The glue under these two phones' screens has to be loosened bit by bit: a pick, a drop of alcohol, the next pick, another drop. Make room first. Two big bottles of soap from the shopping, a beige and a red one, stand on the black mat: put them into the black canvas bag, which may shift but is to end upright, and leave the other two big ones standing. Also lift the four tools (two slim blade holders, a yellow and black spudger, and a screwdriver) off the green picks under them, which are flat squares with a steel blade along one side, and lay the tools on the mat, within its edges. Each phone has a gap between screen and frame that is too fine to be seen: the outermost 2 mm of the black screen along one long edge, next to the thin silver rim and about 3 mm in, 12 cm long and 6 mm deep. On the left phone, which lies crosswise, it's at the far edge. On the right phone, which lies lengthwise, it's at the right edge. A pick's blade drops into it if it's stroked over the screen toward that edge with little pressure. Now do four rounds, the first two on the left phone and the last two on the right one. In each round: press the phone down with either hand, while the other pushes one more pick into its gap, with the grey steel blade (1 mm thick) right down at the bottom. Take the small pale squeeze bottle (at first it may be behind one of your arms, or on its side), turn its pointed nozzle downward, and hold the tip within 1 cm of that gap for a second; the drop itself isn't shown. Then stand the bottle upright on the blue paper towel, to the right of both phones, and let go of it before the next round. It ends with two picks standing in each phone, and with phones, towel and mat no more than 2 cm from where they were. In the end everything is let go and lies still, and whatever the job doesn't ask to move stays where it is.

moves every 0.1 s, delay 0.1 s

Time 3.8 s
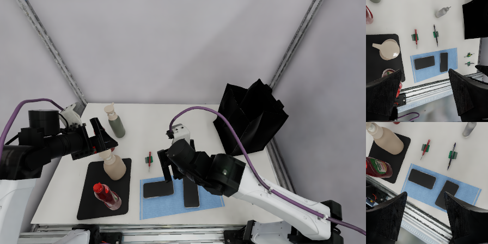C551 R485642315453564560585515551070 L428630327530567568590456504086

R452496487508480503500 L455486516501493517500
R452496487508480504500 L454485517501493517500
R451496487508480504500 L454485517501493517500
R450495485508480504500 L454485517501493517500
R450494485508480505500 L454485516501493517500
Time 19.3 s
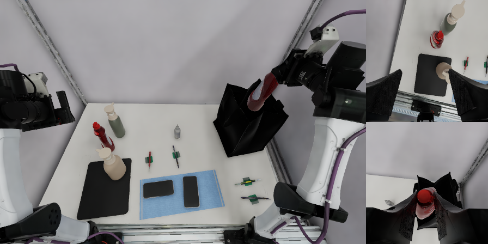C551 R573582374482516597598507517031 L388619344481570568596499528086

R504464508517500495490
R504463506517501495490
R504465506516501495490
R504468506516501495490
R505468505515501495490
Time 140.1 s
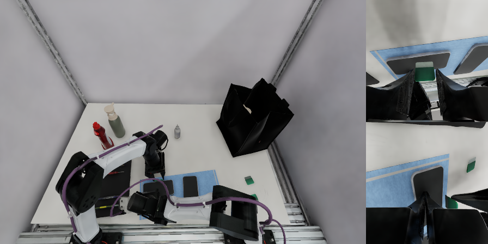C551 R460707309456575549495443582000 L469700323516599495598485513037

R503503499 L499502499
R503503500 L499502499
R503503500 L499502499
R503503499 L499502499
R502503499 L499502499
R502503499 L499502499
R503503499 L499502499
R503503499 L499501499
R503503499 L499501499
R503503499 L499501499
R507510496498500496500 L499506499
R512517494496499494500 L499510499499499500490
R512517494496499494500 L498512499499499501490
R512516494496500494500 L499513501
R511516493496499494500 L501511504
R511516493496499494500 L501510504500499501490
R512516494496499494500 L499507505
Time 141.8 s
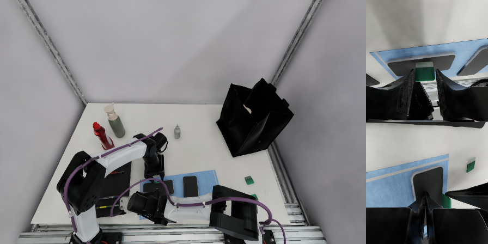C551 R460707309456575550495443582000 L468703322514599493598487513037

R511516493496499494500 L496507505
R512516493496499494500 L493507506
R511516493496499493500 L490507506
R512516494496499493500 L489507505
R512516494496499493500 L486508506
R512516494496499493500 L485507505
R512516493496499493500 L483507505
R511516493496499493500 L481507506503501502490
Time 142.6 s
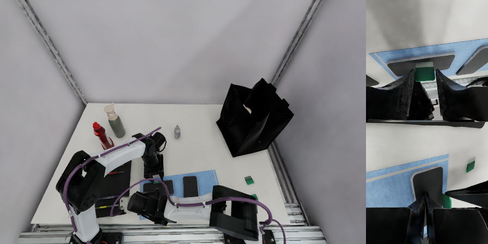C551 R460707309456575550495443582000 L468703322517598492598484514037

R512516493496499493500 L479508506503501503490
R512516494496499493500 L478508506503501504490
R512516494496499493500 L477508507502501505490
R512516494496499493500 L477508507502501505490
R512516493496499493500 L476508507503501506490
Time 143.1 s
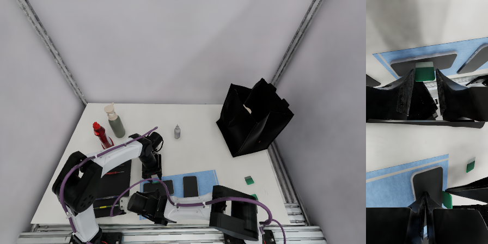C551 R460707309456575550495443582000 L466703322520598492597482514037

R512516493496499493500 L475509507503501506490
R512516493496499493500 L475509507503501506490
R512516494496499493500 L475509506502502506490
R512516494496499493500 L475510505501503506490
R512516494496499493500 L474510503499502506490
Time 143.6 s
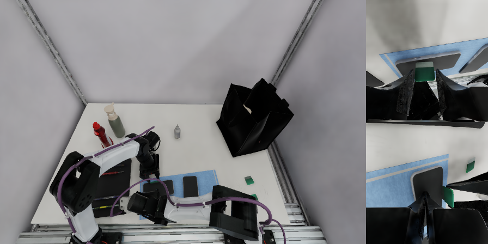C551 R460707309456575550495443582000 L464703322521598492597481514037

R512516493496499493500 L473511502498499506490
R512516493496499493500 L474512501496497508490
R512516493496499493500 L475513500494496509490
R512516494496499493500 L479515501494498511490
R512516494496499493500 L484516502493499513490
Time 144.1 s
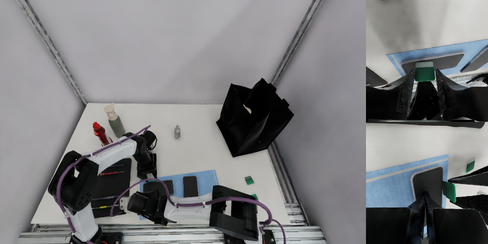C551 R460707309456575550495443582000 L461703323521597490597480516037

R512516494496499493500 L487516504494501514490
R512516493496499493500 L489517505495503514490
R512516493496499493500 L491517506498504514490
R512516493496499493500 L490516507500504513490
R512516494496499493500 L492516507501502513490
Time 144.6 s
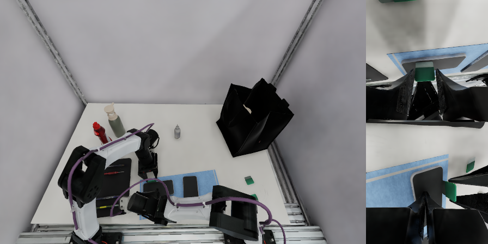C551 R460707309456575550495443582000 L461704323516597482598487517037

R512516494496499493500 L495516507501500514490
R512516494496499493500 L494516507501499513490
R512516493496499493500 L494516507502499511490
R512516493496499493500 L493515507502499508490
R512516493496499493500 L493515507502499507490
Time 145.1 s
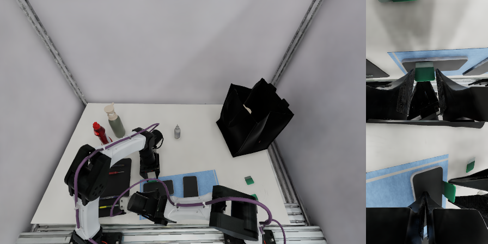C551 R460707309456575550495443582000 L461704323509598480598495516037

R512516494496499493500 L493515507502500506490
R512516494496499493500 L493515507502500506490
R512516494496499493500 L493515507502500506490
R512516493496499493500 L493515507502500506490
R512516493496499493500 L493515507502500506490
R512516493496499493500 L497507503508501504490
R512516494496499493500 L500498498515501502490
R512516494496499493500 L505497499515502497490
R512516493496499493500 L511498501512502492490
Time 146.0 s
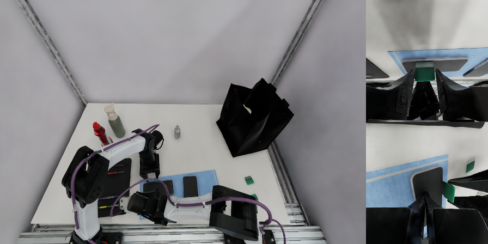C551 R460707309456575550495443582000 L461704321507599485599495515037

R512516493496499493500 L518498511508500491490
R512516493496499493500 L522498514507499492490
R512516494496499493500 L526498514506499492490
R512516494496499493500 L531498515506499492490
R512516494496499493500 L524499514505499493490
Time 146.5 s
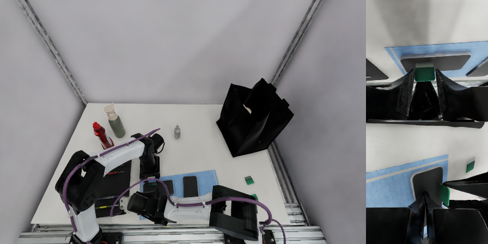C551 R460707309456575550495443582000 L463704319508599489599494513037

R512516493496499493500 L515500514504499494490
R512516493496499493500 L505500514503498495490
R512516493496499493500 L501501514503498495490
R512516493496499493500 L500501514503499495490
R512516494496499493500 L497501514503498495490
R512516494496499493500 L495501513504499496490
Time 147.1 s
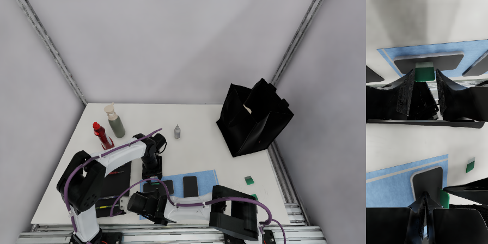C551 R460707309456574550495443582000 L465704320510599490599491513037

R512516493496499493500 L493501512504499497490
R512516493496499493500 L492501512504500497490
R512516493496499493500 L490502512504500498490
R512516494496499493500 L488502512505500499490
R512516493496499493500 L486502512505501500490
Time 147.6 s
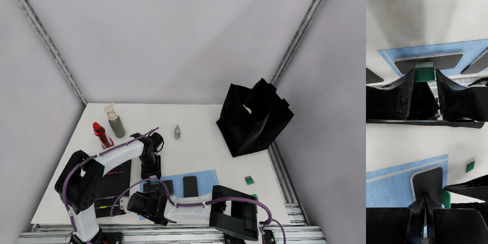C551 R460707309456574550495442582000 L464703321515598489598487515037

R512516493496499493500 L485502512505501501490
R512516493496499493500 L484502513505501501490
R512516493496499493500 L483502512505501502490
R512516493496499493500 L482503512505500502490
R512516493496499493500 L482503510504502502490
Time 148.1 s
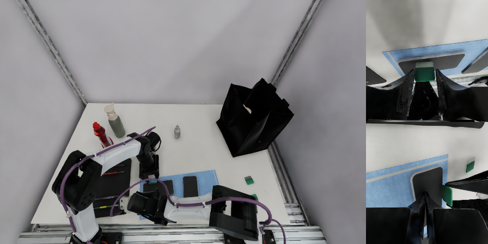C551 R460707309456574550496442582000 L462703321517598489598485515037

R513516494496499493500 L482503509503503502490
R513516493496499493500 L482504506502501502490
R512516493496499493500 L482505504500499502490
R512516493496499493500 L482506503498497504490
R512516493496499493500 L482508503497495506490
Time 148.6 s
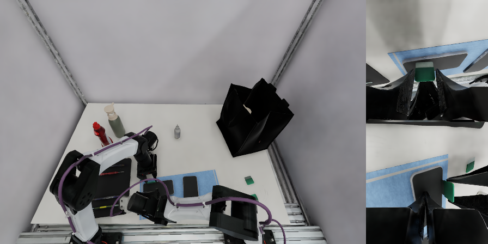C551 R460707309456574550496442582000 L460703322518598489598483515037

R512516493496499493500 L486509504496497508490
R512516493496499493500 L490511505495498509490
R513516493496499493500 L493511506495501510490
R513516493496499493500 L496511507496502510490
R512516493496499493500 L497511508498503510490
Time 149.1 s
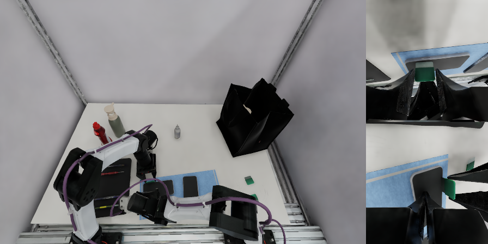C551 R460707309456574550496442582000 L459704322516597484598487517037

R512516493496499493500 L496511509500503509490
R512516493496499493500 L499511509501501510490
R512516493496499493500 L501511510502499511490
R513516493496499493500 L501511510502499510490
R513516493496499493500 L500510510503499507490
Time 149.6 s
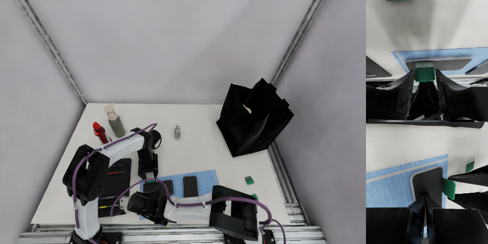C551 R460707309456574550496442582000 L460704322508597479599495515037

R513516493496499493500 L499510509503498505490
R513516493496499493500 L500511510503498504490
R512516493496499493500 L500511510503499504490
R513516493496499493500 L500511510503499503490
R513516493496499493500 L500510510503499503490
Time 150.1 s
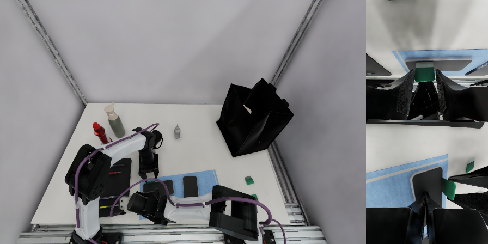C551 R460707309456574550496442582000 L460704322506598479599498516037

R513516493496499493500 L500511510504499503490
R513516493496499493500 L500511510504499503490
R513516493496499493500 L503506505510500501490
R513516493496499493500 L506501499516500500490
R513516493496499493500 L511500499516501495490
R512516493496499493500 L517501503513501490490
R512516493496499493500 L521501511509500490490
R513516493496499493500 L524500514506499491490
R513516493496499493500 L528500515506499491490
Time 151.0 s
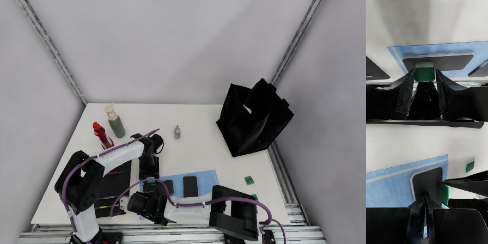C551 R460707309456574550496442582000 L461704319507599488599495513037

R513516493496499493500 L533500515506499492490
R513516493496499493500 L526501515505499492490
R513516493495499493500 L516503515504498493490
R513516493495499493500 L506503516503498494490
R513516493495499493500 L503503516503498494490
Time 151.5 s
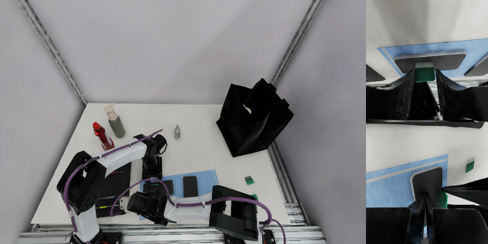C551 R460707309456574550496442582000 L465704319508599490599493512037

R512516492496499493500 L501503516504498494490
R512516492495499493500 L498503516504498495490
R512516492495499493500 L495504515504499496490
R513516493496499493500 L494504515504500497490
R512516493496499493500 L492504515505500498490
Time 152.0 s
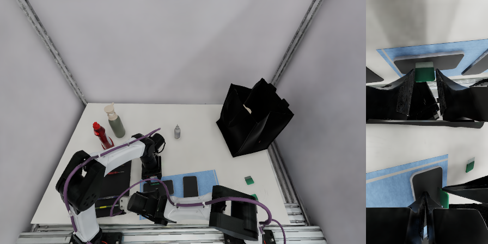C551 R460707309456574550496442582000 L465704320513599489598489514037

R512516493495499493500 L490504515506500499490
R513516493495499493500 L488504516506500499490
R512516493495499493500 L486504516506500500490
R512516492495499493500 L484504516506501501490
R512516492495499493500 L484505516506501502490
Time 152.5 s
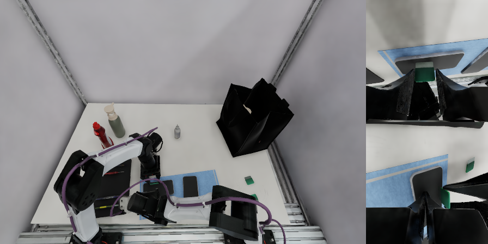C551 R460707309456574550496442582000 L464704320516598488598486515037

R512516492495499493500 L483505516507501502490
R512516492495499493500 L482505516507501502490
R512516492495499493500 L481505514506502502490
R512516492495499493500 L480506513504503503490
R512516492495499493500 L481507508502501503490
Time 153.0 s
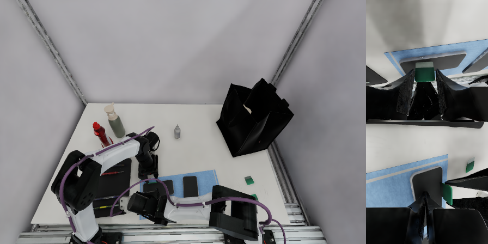C551 R460707309456574550496442582000 L462704321518598488598484514037

R512516492495499493500 L480507503501499503490
R513516493495499493500 L481509503499497505490
R512516493495499493500 L481510503497496506490
R512516492495499493500 L484512505496497509490
R512516492495499493500 L488513506495498510490
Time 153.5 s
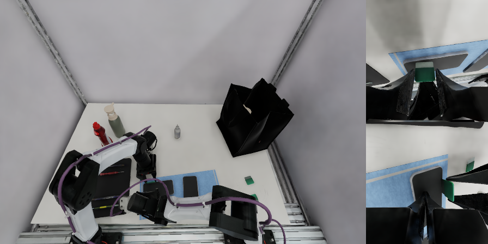C551 R460707309456574550496442582000 L460704322519597488597483516037

R512516492495499493500 L491514507495501511490
R512516492495499493500 L493514508497502512490
R512516492495499493500 L495514509499503511490
R512516492495499493500 L494513510501503510490
R512516492495499493500 L496514510502501511490
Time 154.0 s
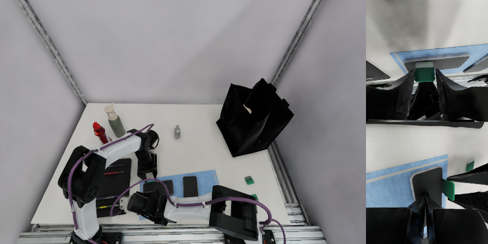C551 R460707309456574550496442582000 L460704322514597480598489517037

R513516492495499493500 L499514510502499513490
R513516492495499493500 L499514511503499511490
R513516493495499493500 L498513510503499509490
R513516492495499493500 L497512509503499506490
R513516492495499493500 L497513510503499505490
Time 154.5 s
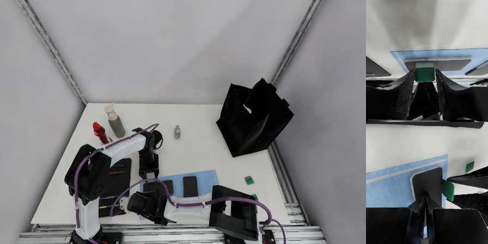C551 R460707309456574550496442582000 L460704322507597479599496516037

R512516492495499493500 L498513511503499505490
R512516492495499493500 L498513511504499505490
R512516492495499493500 L498513511504499505490
R512516492495499493500 L498513511504499505490
R513516492495499493500 L498513511504499505490
R513516492495499493500 L501505506510500503490
R512516492495499493500 L504497500517500501490
R513516492495499493500 L509496500516500496490
R513516493495499493500 L515496503513501491490
R513516492495499493500 L520497512509499490490
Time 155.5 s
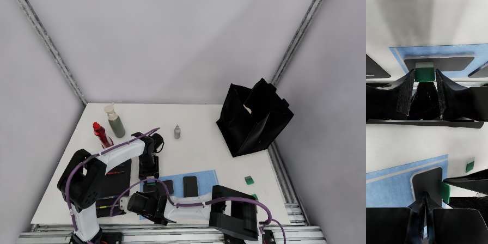C551 R460707309456574550496442582000 L461704319506599487599496513037

R512516492495499493500 L524497515507499490490
R512516492495499493500 L527496514506499491490
R513516492495499493500 L530496515506498492490
R513516492495499493500 L524497514506499492490
R512516492495499493500 L515499514504498493490
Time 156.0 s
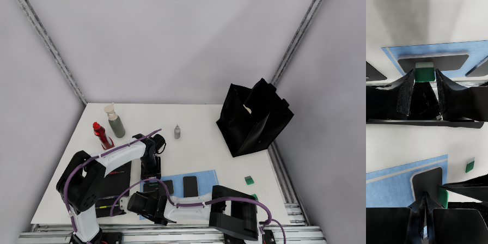C551 R460707309456574550496442582000 L464704319508599490599493512037

R513517492495499493500 L504499515503498495490
R513516492495499493500 L500499515503498495490
R513516492495499493500 L499500515503498495490
R513516492495499493500 L496500515503499495490
R513516492495499493500 L494500514503499496490
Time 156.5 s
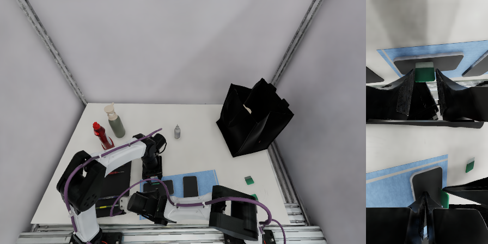C551 R460707309456574550496442582000 L465704320511599491599491513037

R513516492495499493500 L493500513503500497490
R512516492495499493500 L492500512504500498490
R513516492495499493500 L490501512504500498490
R512516492495499493500 L489501511504500498490
R513516492495499493500 L487501512504500499490
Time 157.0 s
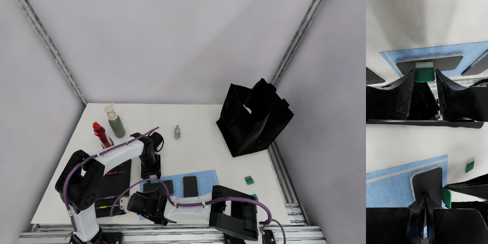C551 R460707309456574550496442582000 L464704321514599490598488514037

R513516492495499493500 L486501512504501500490
R513516492495499493500 L486501512504501501490
R513516492495499493500 L485501512505501501490
R513516492495499493500 L484501513505500501490
R513516492495499493500 L483502512504502501490
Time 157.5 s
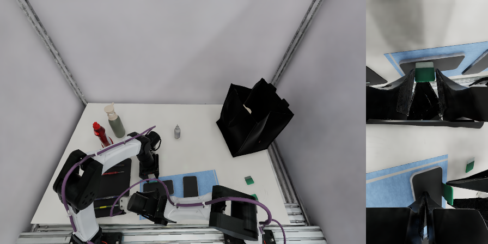C551 R460707309456574550496442582000 L462704322516598489598486514037

R513516492495499493500 L483502510503503501490
R513516492495499493500 L483503504501501501490
R513516492495499493500 L484503498500499501490
R513516492495499493500 L484505498498496503490
R513516492495499493500 L485505499497495504490
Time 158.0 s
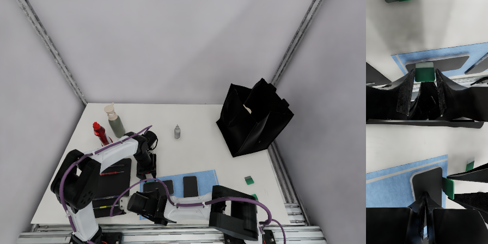C551 R460707309456574550496442582000 L459704322517598489598485514037

R513516492495499493500 L491504501495497506490
R513516492495499493500 L493505503494498507490
R513516492495499493500 L495506504494499509490
R513516492495499493500 L497506505495501509490
R513516492495499493500 L499506506497502509490
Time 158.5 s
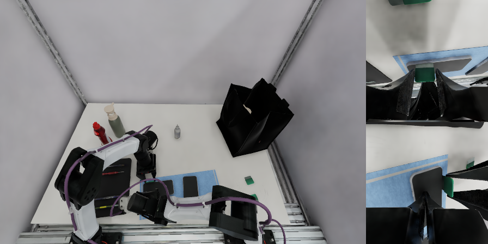C551 R460707309456574550496442582000 L459705323514598484598488516037

R513516492495499493500 L498505507499502508490
R513516492495499493500 L501505507500500509490
R513516492495499493500 L503505507501499509490
R513516492495499493500 L503505507502499508490
R513516492495499493500 L503505507502499506490
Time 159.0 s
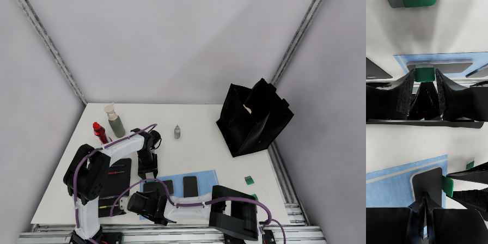C551 R460707309456574550496442581000 L459706323507598480599497517037

R513516492495499493500 L502505507502500504490
R513516492495499493500 L502504507502500502490
R513516492495499493500 L502505507
R513516492495499493500 L502505507
R513516492495499493500 L502504507
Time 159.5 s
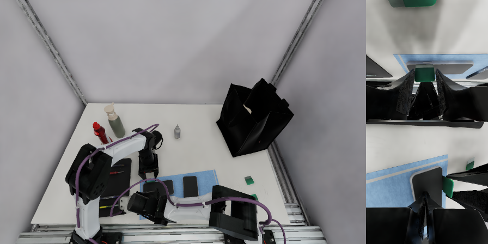C551 R460707309456574550496442581000 L459706323504598480599499517037

R513516492495499493500 L502504507
R513516492495499493500 L502504507
R513516492495499493500 L502504507
R513516492495499493500 L502504507
R513516492495499493500 L501504507503500499490
R513516492495499493500 L501504507503500497490
R513516492495499493500 L501505507503500496490
R513516492495499493500 L500504505503500496490
R513516492495499493500 L500504505503500496490
R513516492495499493500 L501504505503500496490
R513516492495499493500 L501504505503500496490
R513516492495499493500 L501504505503500496490
R513516492495499493500 L501504505502500496490
R513516492495499493500 L501504505503500496490
R513516492495499493500 L501504505503500496490
R513516492495499493500 L501504505503500496490
R513516492495499493500 L500504505503500495490
R513516492495499493500 L500504505503500493490
R513516492495499493500 L500504505503500493490
R513516492495499493500 L500504504503501492490
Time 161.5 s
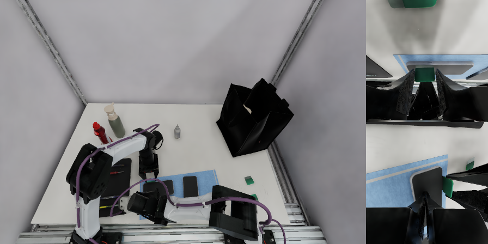C551 R460707309456574550496442581000 L459706323504598480599499517037

R513516492495499493500 L500504504503501493490
R513516492495499493500 L500503504503501494490
R513516492495499493500 L500503504503500495490
R513516492495499493500 L501503504502500495490
R513516492495499493500 L500503504502500495490
